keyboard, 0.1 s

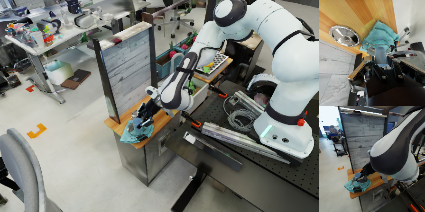R -117 822 700, -64 74 -21, 30 -1 -95, 47. Camera 898, 0 70 71, 100 0 0

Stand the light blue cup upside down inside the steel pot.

> d1 f2 x40
